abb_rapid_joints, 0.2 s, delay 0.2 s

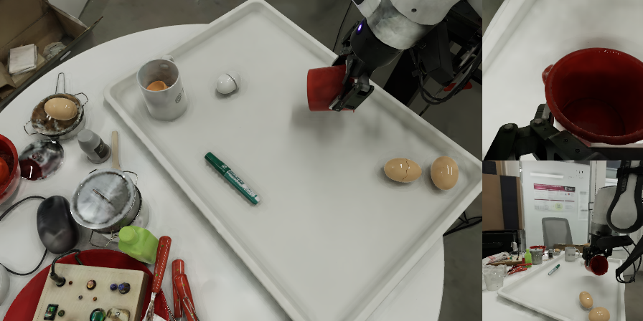R joints 35 36 -26 -147 24 184 39, 442 -41 90, 12 -23 -97, 76 65 -6, 83. Camera 841 148 596, -30 -34 -89, -74 67 0
MoveAbsJ [34.8,35.8,-25.7,-147.1,24.1,183.9,38.9], vmax, fine, tool0;
g_MoveTo 83.2;

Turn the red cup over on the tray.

MoveAbsJ [49.1,52.3,-32.0,-144.5,25.1,193.2,45.9], vmax, fine, tool0;
g_MoveTo 43.6;
